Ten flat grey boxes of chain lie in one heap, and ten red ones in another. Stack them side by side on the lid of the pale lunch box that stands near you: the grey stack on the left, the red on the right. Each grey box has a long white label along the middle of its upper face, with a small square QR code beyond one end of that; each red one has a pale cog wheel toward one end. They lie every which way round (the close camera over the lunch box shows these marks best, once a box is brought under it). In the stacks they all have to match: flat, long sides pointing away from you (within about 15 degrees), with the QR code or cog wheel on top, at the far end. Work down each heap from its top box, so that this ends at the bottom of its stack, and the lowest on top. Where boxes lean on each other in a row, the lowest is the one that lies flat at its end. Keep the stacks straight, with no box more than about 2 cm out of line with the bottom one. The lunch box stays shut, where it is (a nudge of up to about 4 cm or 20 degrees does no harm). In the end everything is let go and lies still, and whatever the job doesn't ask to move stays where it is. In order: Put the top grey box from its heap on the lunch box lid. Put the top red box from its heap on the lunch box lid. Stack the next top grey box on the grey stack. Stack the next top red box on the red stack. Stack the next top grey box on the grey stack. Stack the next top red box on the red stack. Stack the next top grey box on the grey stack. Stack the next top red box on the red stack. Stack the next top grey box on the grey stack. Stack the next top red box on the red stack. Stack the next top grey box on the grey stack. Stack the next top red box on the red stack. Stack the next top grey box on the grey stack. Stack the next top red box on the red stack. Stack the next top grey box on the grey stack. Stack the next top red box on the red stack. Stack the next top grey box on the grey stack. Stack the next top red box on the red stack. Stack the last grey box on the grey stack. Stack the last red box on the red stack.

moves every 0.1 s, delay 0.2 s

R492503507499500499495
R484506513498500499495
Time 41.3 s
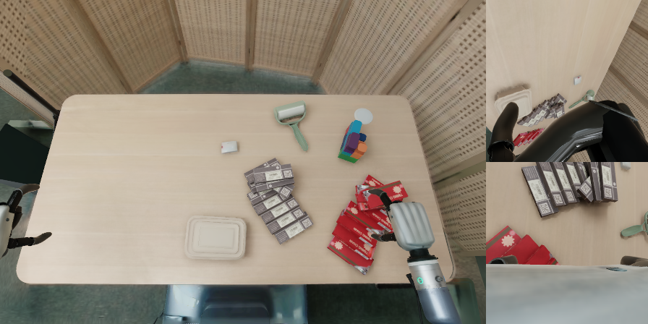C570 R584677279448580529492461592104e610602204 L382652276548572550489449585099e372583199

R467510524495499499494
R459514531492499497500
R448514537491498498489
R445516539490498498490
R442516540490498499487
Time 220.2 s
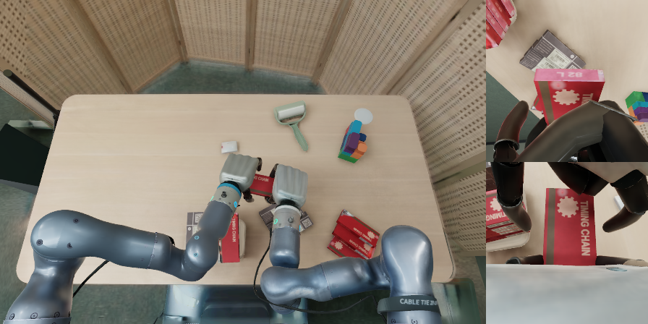C570 R516677297448584516523495597050e564618249 L506677300552584487524501597079e432603258

L502501501501500500460
L500500501500500500471
L500500500500500500477
L500500500500500500477
L500500500500500500477
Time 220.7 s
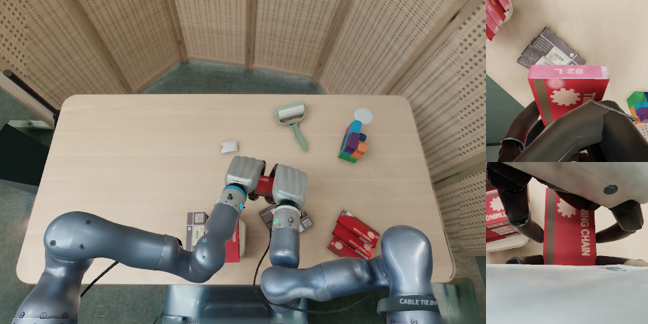C570 R516677297448584517523495597050e564618249 L508679300552585487524500597055e435604258

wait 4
R500500500500500500532
R500500500500500500532
R500500500500500500519
R499501499500500500506
hold
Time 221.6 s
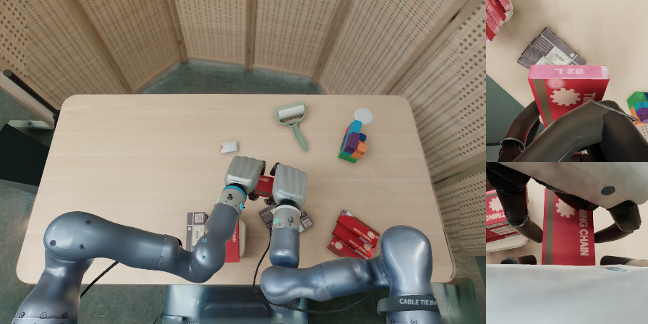C570 R516677298448584517523495597068e564618249 L508679300552585487524500597055e435604258

hold
hold
R507491498
R514482496
R528486498499498499500 L493500495499504501490
R536495498498496498500 L486499490498508501490
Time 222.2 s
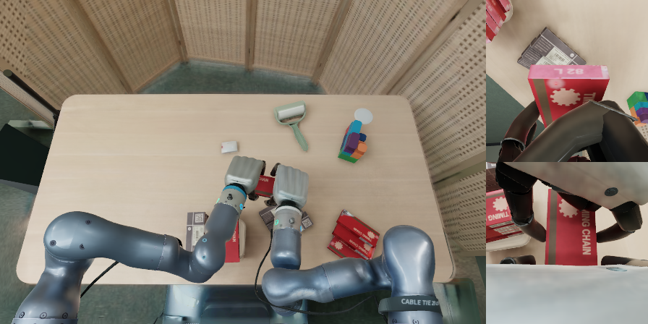C570 R518675297448584516523495597070e566616249 L508679300552585487524500597055e433604258

R532521499494487495500 L481499487497516502490
R522542501490477492500 L482500484496525502490
R516553500487473490500 L484500481495530503490
R512552501488472489500 L484500480495533504490
R506550500488472489500 L486500480497533502490
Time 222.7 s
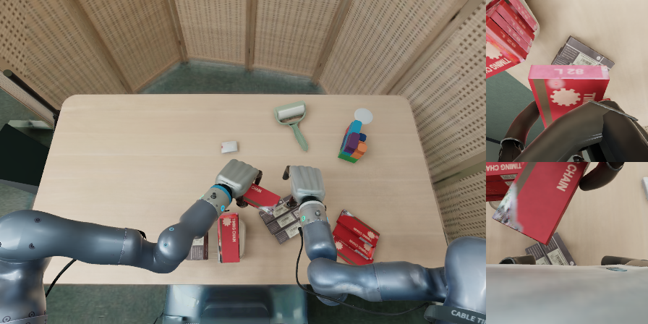C570 R529685296454589494497505600070e583607244 L502679293542585469551506586055e420597256

R503549500488472490500 L485501479498531501490
R499537500491478493500 L485502477500530500490
R498528498493484495500 L486501478502529498490
R497514499496492497500 L486502479502527496490
R498504500 L487503478501527495490
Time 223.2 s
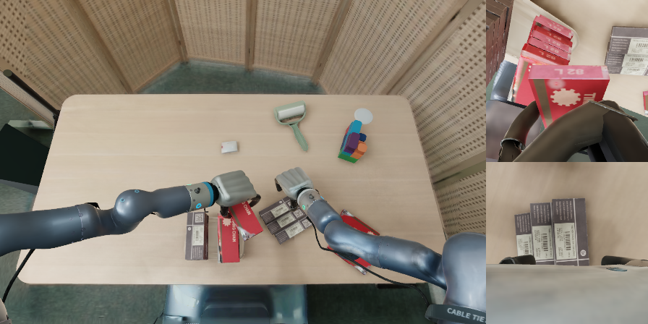C570 R532708296480590462457527586070e582604245 L494679282514586451590510543055e409590253

L488505477500522494490
L489506477499517494490
L492513483499510496490
L495517489499504498490
L498516495
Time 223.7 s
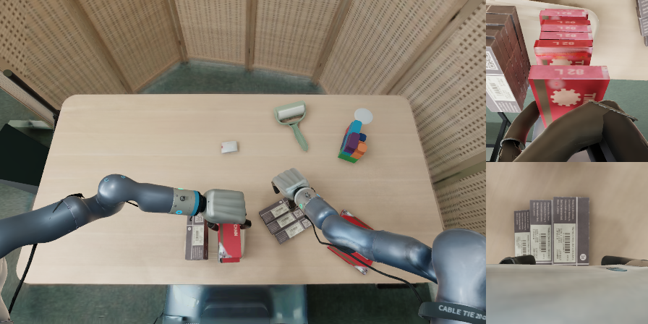C570 R531710296484590459454530584070e580604246 L488683271501587450600501505055e403600250

L500513499
L501509500
L501507499
L500503500
hold
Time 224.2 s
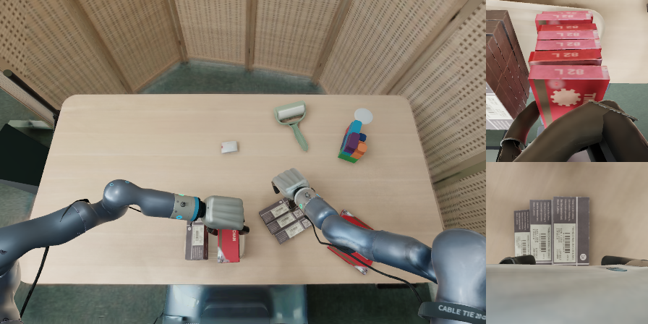C570 R531710296484590459454530584070e580605246 L487690269501587450600500502055e403606249

hold
hold
R495508496
R490516491
R491521489
R495522492
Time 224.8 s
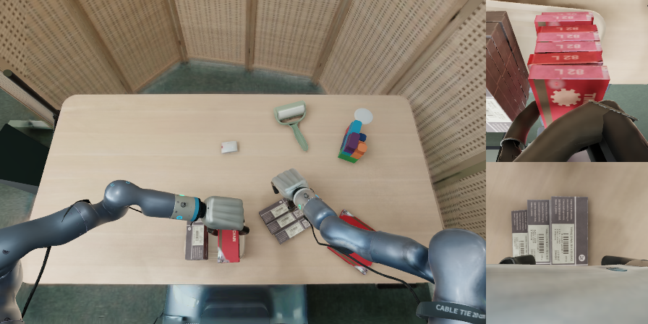C570 R530712295484590459454530584070e579606246 L487690269501586450600500502055e403607249

R499517496500500501487
R500512497500500501487
R501506498500500500462 L500500500500500500518
R500502499500500500467 L500500500500500500518
R499500499500500500485 L500500500500500500512
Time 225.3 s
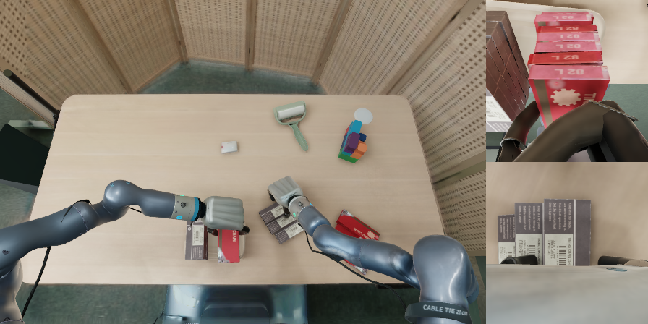C570 R528720292484590459454530584056e578614244 L487690269501586449600500502055e403607249

R499500499500500500486 L500501500501500500505
R500500499500500501486
R500500499500500501486
hold
R499495500 L500494500
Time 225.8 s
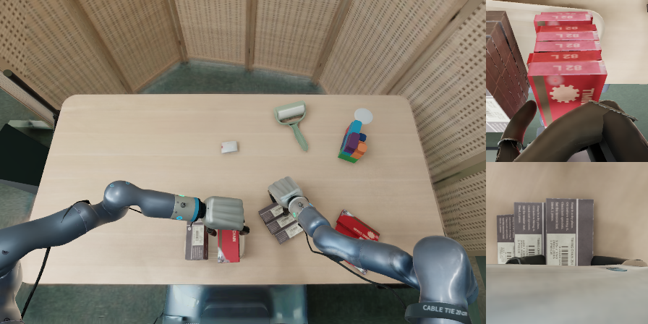C570 R528720292484590459454529584046e579615244 L487690269501587450600500502062e403607249

R499488501 L500488500
R499477503 L500479501
R501469505 L501473501
R501479505 L501483501
R502492505 L500495501
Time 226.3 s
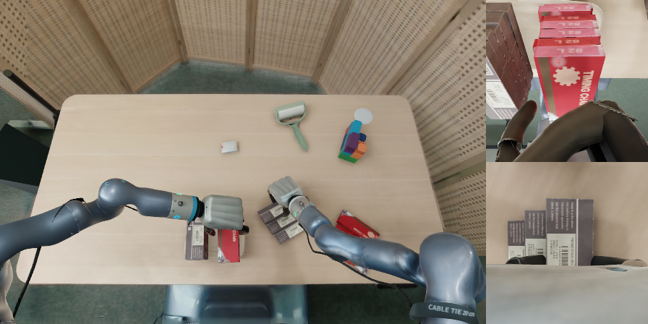C570 R528715291483589458454530583046e579610245 L487684269501586450600500503062e402603248

R501498502
R501498502
R501498502
R501498501
hold
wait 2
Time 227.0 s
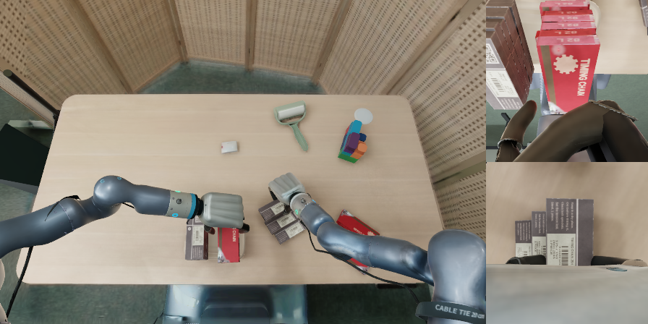C570 R528711292483590459454530584046e580605246 L487681270501587450600500503062e400600248

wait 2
R499489500499497500490 L491497502500497500500
R499478500499494500490 L482495505500493500500
R494461500499487501490 L467493512500484500508
R490450497498481502490 L458492515501477500508
R478444494498476503490 L447493519501472501510
R469445491499473503490 L443493520501470501509
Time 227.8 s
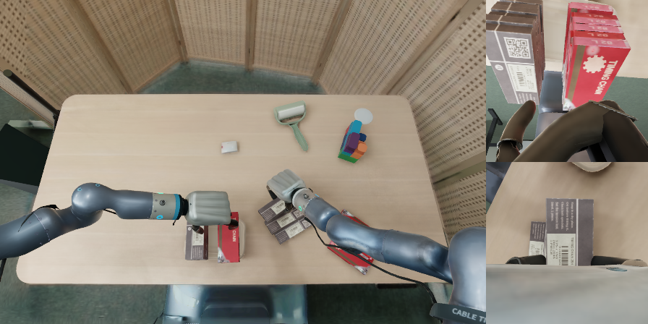C570 R526700291488588455442531576046e581596246 L478679271509587451598500518065e392597241

R456455485501472505490 L440494521501469501510
R449464482503473506490 L441494519501470500508
R444477478504475507490 L441494519501470501506
R440486477505476509490 L441494519501470501500
R437497474504476512490 L447495517501472501500
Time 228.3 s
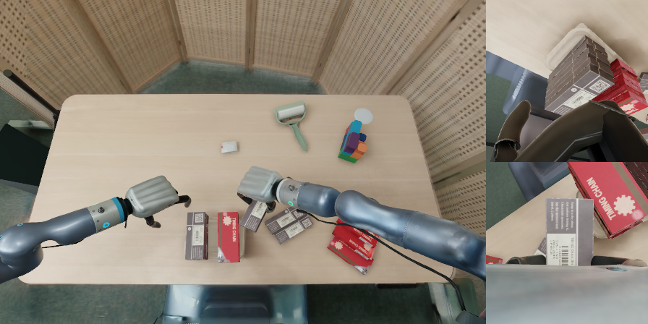C570 R506677284503589455412524541046e580583246 L448675280531588463576501565075e375593218

R437504474503477514490 L453496514501474500500
R439512474502482514490 L466497510501482500500
R440517473501485513490 L475498508500488500500
R456521479499490509490 L490498504500495500500
R471523485498494505490 L496499502
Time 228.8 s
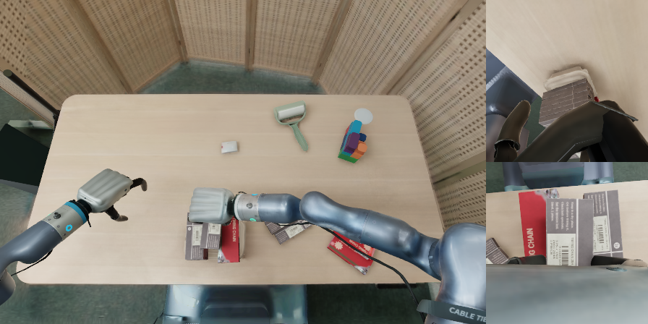C570 R476677273500594466400501504046e574602249 L425673287543588480543500590076e371593203

R486520493499498502490
R494516495e495522493
R498511497e498516494
R499508498
R499504498
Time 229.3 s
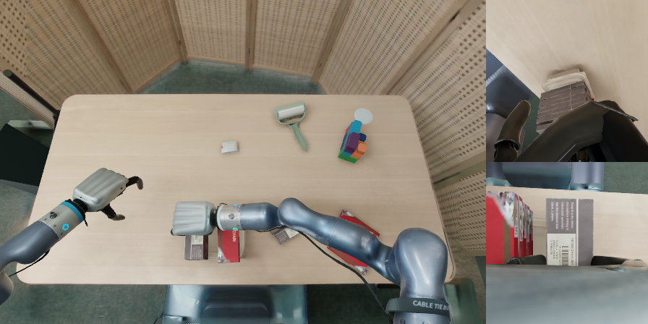C570 R466686269497594465400495497046e567618248 L423673287543588481540500592076e371592202

R499502498
R499501498
R499501498
R499501498
R499501498
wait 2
R500501499499500500521
R500501499499500500521
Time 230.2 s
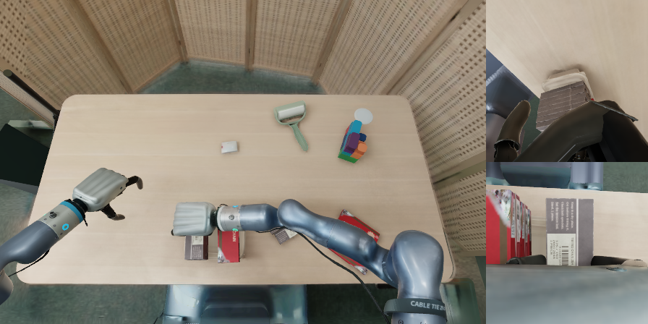C570 R466688268496594465400495497046e567620247 L423673287543588481540500592076e371592202

R500501499500500500509
hold
hold
hold
R501489501
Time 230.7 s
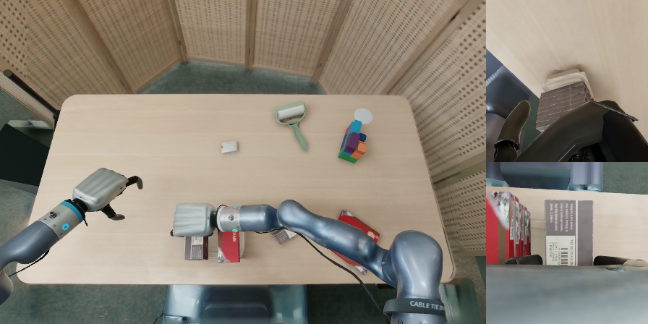C570 R466688268496593464400495497054e568619247 L423673287543588481540500592076e371592202

R500478501
R516473503500501499500
R532473503500503499500
R548485505500508497500
R556495505499512496500
R560502504497517494507
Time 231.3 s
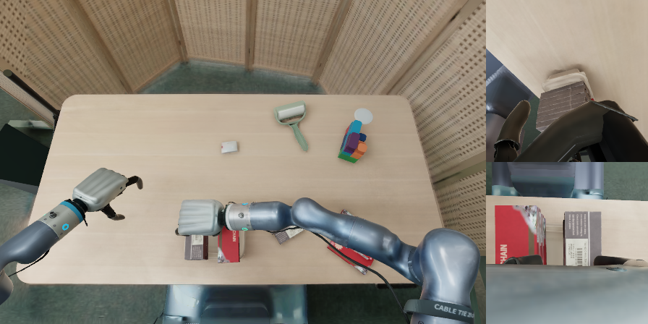C570 R474678268496593463400496500054e575610247 L423673287543588481540500592076e371592202

R559505504495521493507
R559507504495525493510
R558507505494529493508
R559509503493530493509
R558509504493530492508
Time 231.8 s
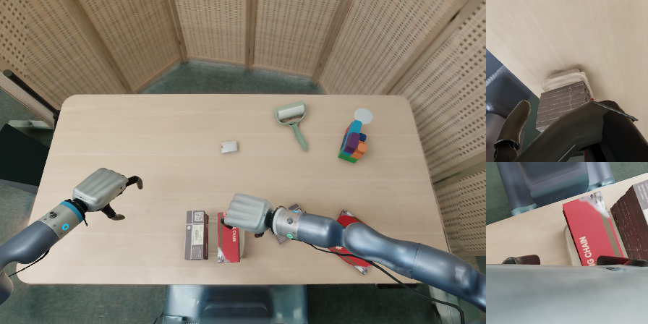C570 R502679269491590458406507535060e593598236 L423673287543588481540500592076e371592202

R558510503493530493510e508475487
R557510504494530495508
R558512503495530495510
R557513501494532496508
R556514501495532497507
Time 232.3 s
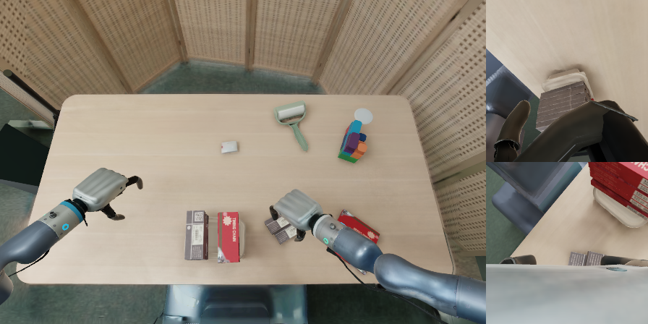C570 R530685271476586455439523576069e600588228 L423673287543588481540500592076e371592202

R556514502496532497505
R555515501497533496500e502504497
R554516500498533496500e500508501
R552517500499532496500
R553518501499533495500
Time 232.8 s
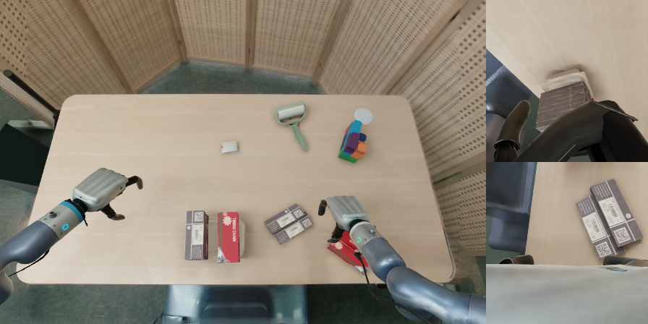C570 R559692273457585469493531595074e603589224 L423673287543588481540500592076e371592202

R553520501499530495500
R550520502499527495500
R546522501499522496500
R542523501500517497500
R528522500500511498500
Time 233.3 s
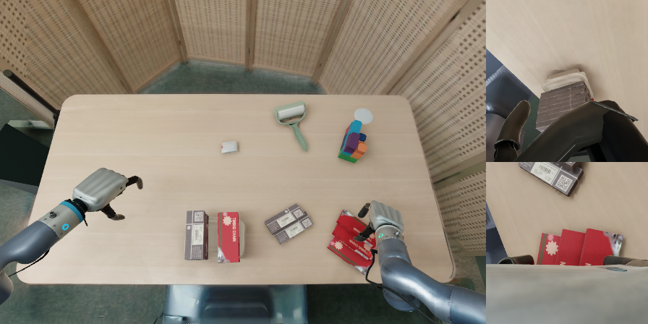C570 R586702274454588492545531584074e602597225 L423673287543588481540500592076e371592202

R517520499499507498500
R505512500500503500500
R501504500
hold
hold
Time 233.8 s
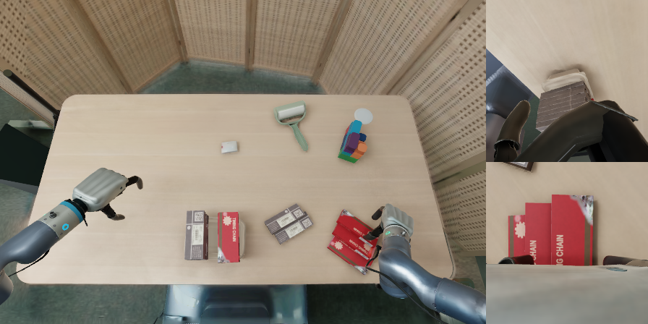C570 R596710275456590499557529577074e601604225 L423673287543588481540500592076e371592202

hold
R495508503
R489516506
R486520504
R489521502
R495517500499500500490
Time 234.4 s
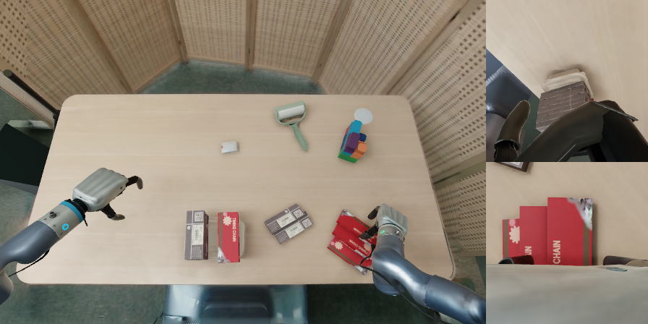C570 R594714276456590499558529576074e600608226 L423673287543588481540500592076e371592202

R497512499499500500490
R498505500500500500460
R499502500500500500460
R500500500500500500480
R500500500500500500481
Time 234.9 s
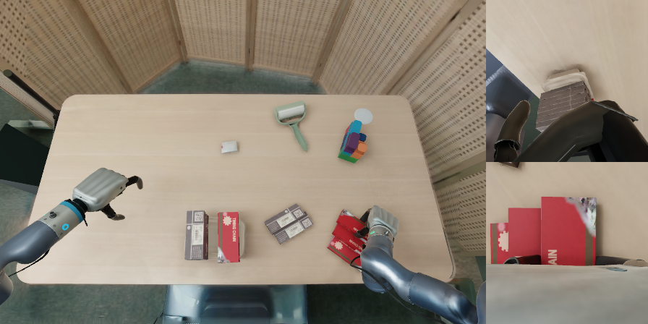C570 R592720276456590499558530576052e597614227 L423673287543588481540500592076e371592202

R500500500500500500481
R500500500500500500481
R501494501
R501488502
R502477503
R502469503
R503478503
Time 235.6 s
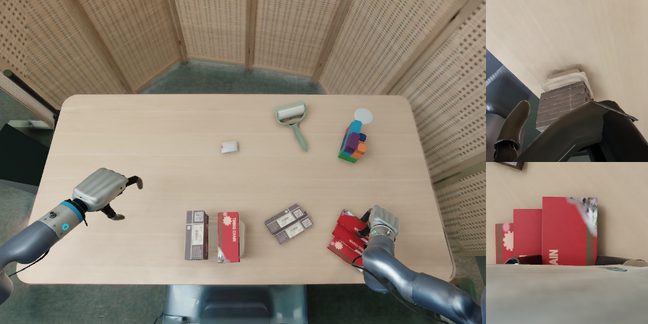C570 R592717276455589498558530576051e598612227 L423673287543588481540500592076e371592202

R503491503
R500498501
hold
hold
hold
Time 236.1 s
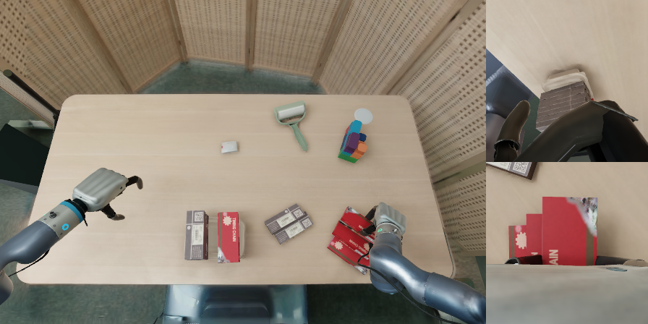C570 R592711277456590499558530576051e599606227 L423673287543588481540500592076e371592202

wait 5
R492492499500497501490
R483485499499494502490
R471481499498488504490
R462479498498483505490
R456479498498475507490
R456480499497469507490
R458482498497465506490
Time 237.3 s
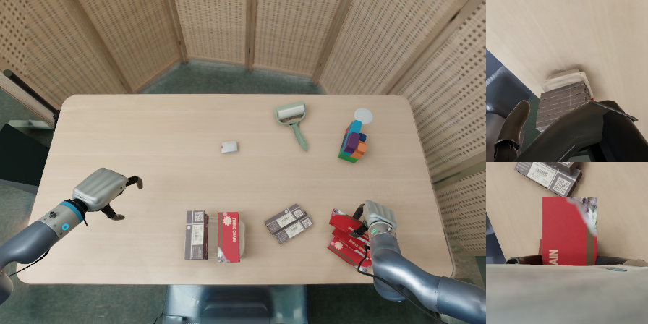C570 R578703275452586485538536585051e600598228 L423673287543588481540500592076e371592202

R457483497497463506490
R456483496498463504490
R456483498499463503490
R456484499501464503490
R456485499503465503490
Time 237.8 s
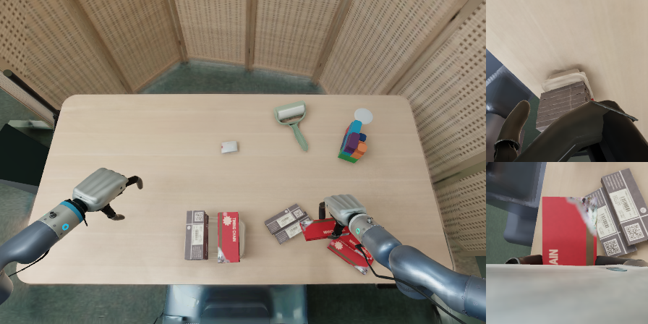C570 R555694273465581452476541588051e600585228 L423673287543588481540500592076e371592202

R455486497506466503490
R454486497508467504490
R453488495508469507490
R453489495509470508490
R454490494509471510490
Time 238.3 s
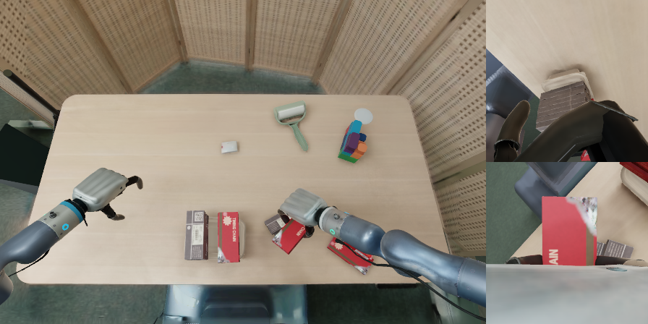C570 R532686271494585448426531559051e596584232 L423673287543588481540500592076e371592202

R453491494509471512490
R453492494507474513490
R452493493505477512490
R451494493503482510490
R450495493502485509490e478533515
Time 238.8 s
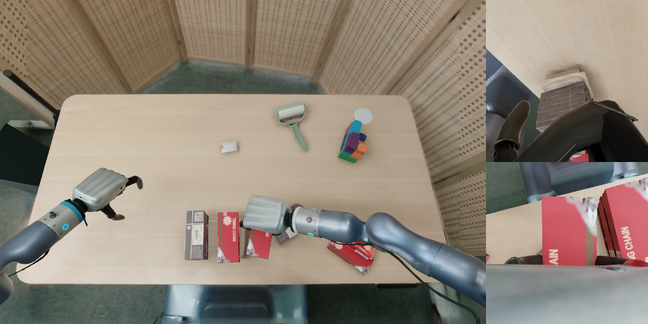C570 R509681269501593463402508517051e596599233 L423673287543588481540500592077e371592202

R458504494501490506490e479532512
R466514495500495504490
R482517496499498502490
R493516497
R499513498
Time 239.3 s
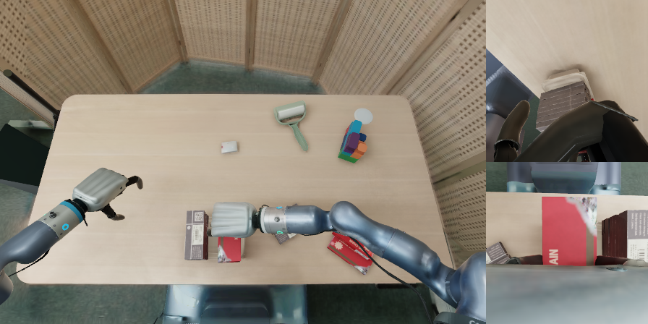C570 R489682267497594466400497498051e587613239 L423673287543588481540500592077e371592202

R500509498
R500505498
R500502498
R499501498
R500502498
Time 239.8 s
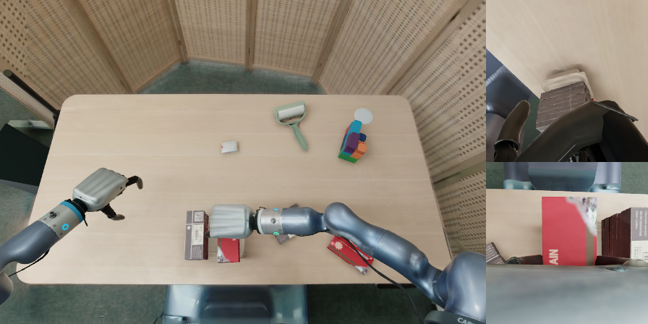C570 R489686267497594466400496498051e585617239 L423673287543588481540500592077e371592202

R500501498
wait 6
R500500500500500500523
R500500500500500500523
R500500500500500500512
R500500500500500500505
hold
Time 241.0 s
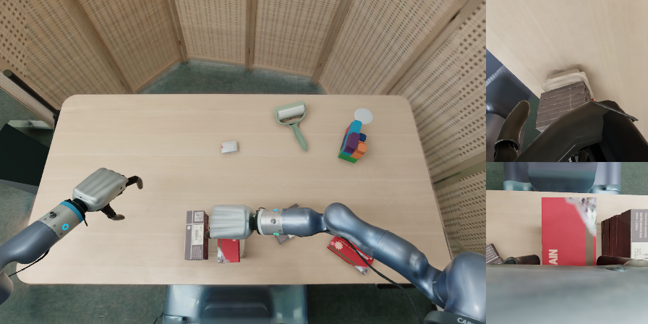C570 R489686267497594465400496498060e585617239 L423673287543588481540500592077e371592202

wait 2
R500491500
R500481500
R514474509501502499500
R528472516501505498500
R545484522499514496505
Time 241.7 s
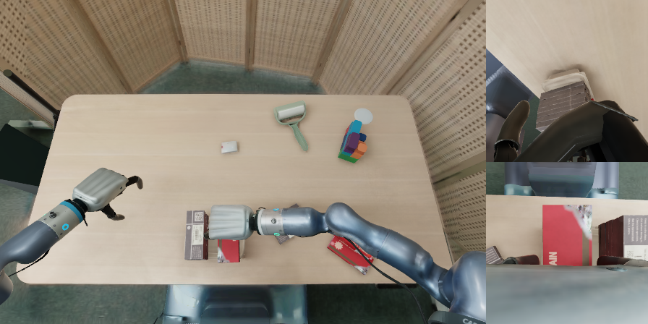C570 R489682266497593464400496498061e587613239 L423673287543588481540500592077e371592202

R555495525498520494505
R560507527497526492507
R558513526496528491507
R555523523496529491507
R552530522496529491506
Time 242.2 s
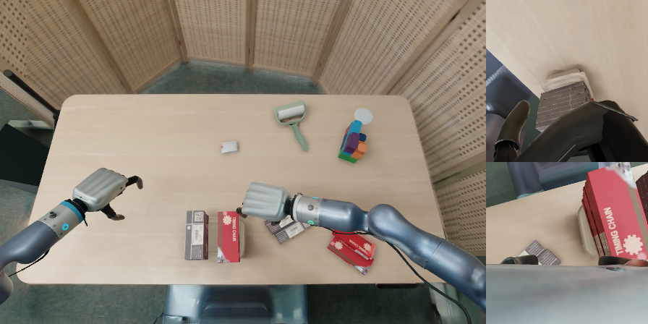C570 R512678277493592462405505530064e597602232 L423673287543588481540500592077e371592202

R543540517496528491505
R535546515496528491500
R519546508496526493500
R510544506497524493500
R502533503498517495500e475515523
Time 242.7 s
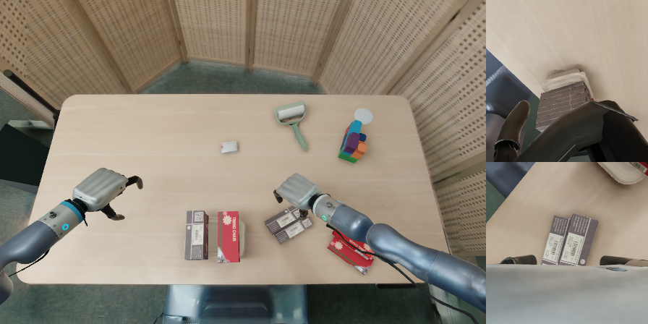C570 R534697287486590459434523572067e596600233 L423673287543588481540500592077e371592202

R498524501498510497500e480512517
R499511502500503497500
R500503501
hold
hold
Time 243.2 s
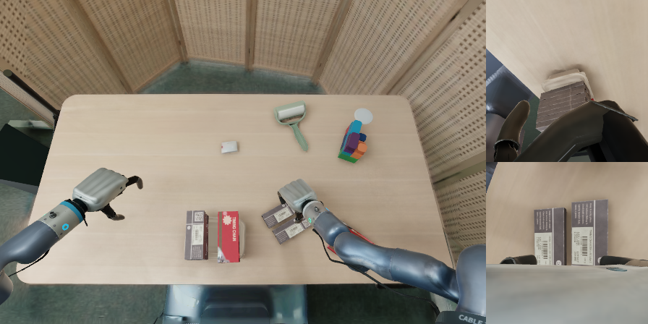C570 R535710287483590459454529584067e588606240 L423673287543588481540500592077e371592202

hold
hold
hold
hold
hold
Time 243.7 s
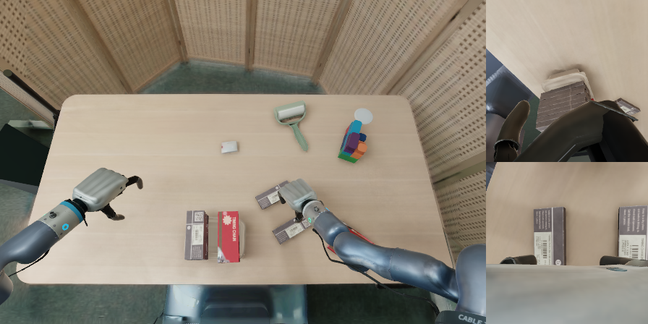C570 R535710287483590459454529584067e588606240 L423673287543588481540500592077e371592202

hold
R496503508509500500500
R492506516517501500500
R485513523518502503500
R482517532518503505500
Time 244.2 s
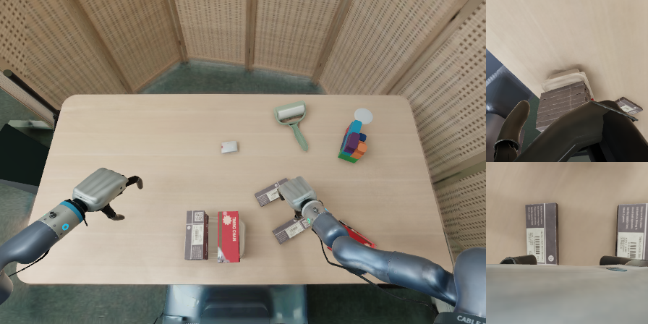C570 R535710291484593468453521586067e588611238 L423673287543588481540500592077e371592202

R482519532509501508500
R483520527500499511500
R492518519499498506500
R497518508
R497515501499499500490
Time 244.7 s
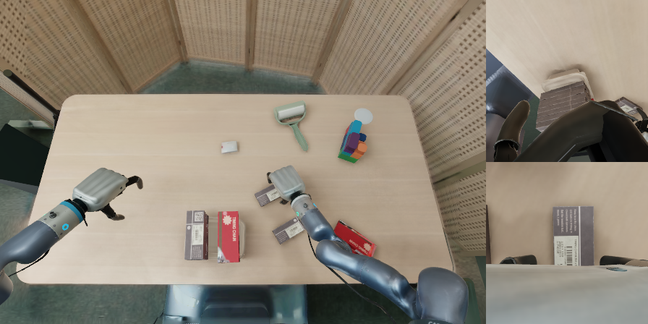C570 R526718306470594485454499589067e582631231 L423673287543588481540500592077e371592202

R498510500499499500490
R500505500500500500464
R500502500500500500466
R500501500500500500487
R501501500500500500487
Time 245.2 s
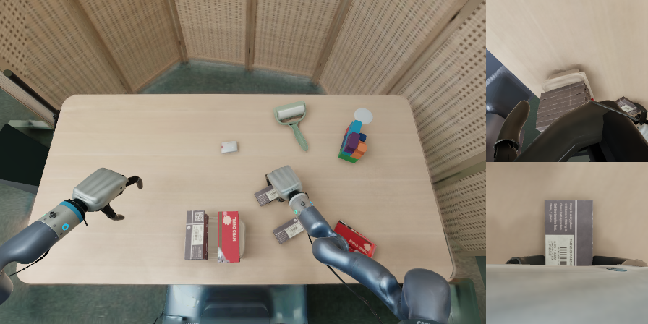C570 R525723307470594484453500588045e578635230 L423673287543588481540500592077e371592202

R501501500500500500487
R501495500
R501488500
R500477501
R501469502
